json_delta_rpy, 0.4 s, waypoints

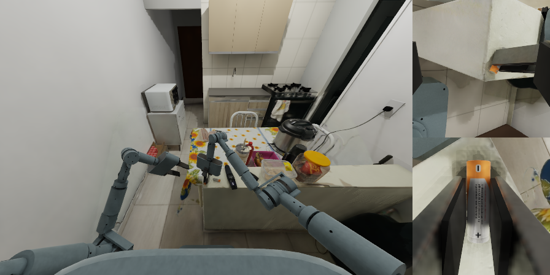R 492 -2 17, -18 11 -98, 49 87 1, 14. L 499 141 114, 26 -62 -74, 11 -74 66, 75. Base. Camera 69 -5 694, 79 0 -61, 0 -100 -1

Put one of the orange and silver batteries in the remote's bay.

{"right": {"position": {"x": -2.6, "y": -3.1, "z": 30.6}, "rotation": {"roll": -0.7, "pitch": 0.4, "yaw": -2.2}, "grip": 0.00}, "left": {"position": {"x": -0.1, "y": -0.3, "z": 0.1}, "rotation": {"roll": 0.1, "pitch": 0.0, "yaw": 0.0}, "grip": 0.85}, "base": {"forward": -0.2, "left": 0.0, "turn_left": 0.0}}
